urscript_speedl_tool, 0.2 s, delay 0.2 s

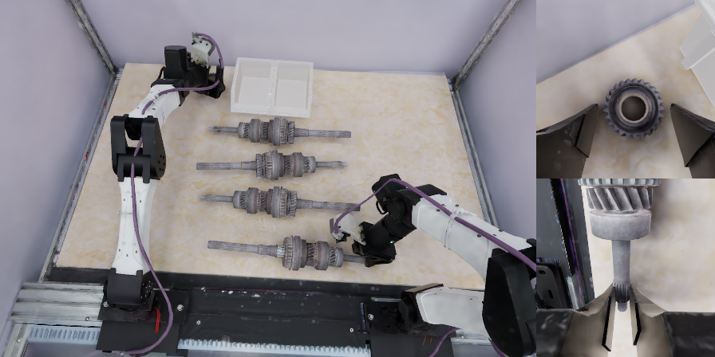R 245 814 199, -41 89 -22, 4 25 97, 17. L -186 813 782, 41 50 76, 88 0 -47, 90. Camera 840, 0 89 46, 100 0 0

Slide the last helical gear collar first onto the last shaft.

speedl(in_tool([0.000, 0.000, 0.000, 0.00, 0.00, 0.00]), a=5) # right
rq_move(255) # right
speedl(in_tool([0.002, 0.001, -0.001, 0.00, 0.00, 0.00]), a=5) # left
rq_move(0) # left
